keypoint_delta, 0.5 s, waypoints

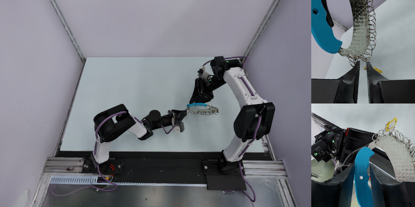R 173 731 442, -64 77 -4, 77 64 -3, 27. L 139 817 423, 96 -1 27, 19 71 -68, 10. Camera 939, -2 86 51, 100 2 0

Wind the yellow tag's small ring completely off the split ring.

R500500500521518499480484501 L501506500499505505501511499
